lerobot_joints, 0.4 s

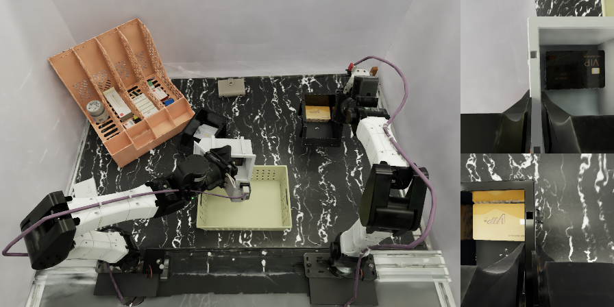R joints -5 91 69 -18 -6 3, 436 -322 169, 76 4 -65, -4 -99 -11, 8. L joints -56 72 37 16 -10 79, 270 15 204, 67 -67 -33, -32 14 -94, 8. Camera -196 -34 984, 51 5 -86, 3 -100 -4
{"right_j1.pos": -5.2, "right_j2.pos": 91.4, "right_j3.pos": 68.9, "right_j4.pos": -18.4, "right_j5.pos": -6.1, "right_j6.pos": 2.9, "right_grip.pos": 9, "left_j1.pos": -56.4, "left_j2.pos": 72.0, "left_j3.pos": 36.8, "left_j4.pos": 15.5, "left_j5.pos": -10.1, "left_j6.pos": 79.2, "left_grip.pos": 9}

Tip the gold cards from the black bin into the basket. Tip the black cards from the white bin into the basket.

{"right_j1.pos": -5.2, "right_j2.pos": 91.4, "right_j3.pos": 68.9, "right_j4.pos": -18.4, "right_j5.pos": -6.1, "right_j6.pos": 2.9, "right_grip.pos": 0, "left_j1.pos": -55.0, "left_j2.pos": 73.5, "left_j3.pos": 25.1, "left_j4.pos": 46.2, "left_j5.pos": 4.8, "left_j6.pos": 97.9, "left_grip.pos": 0}
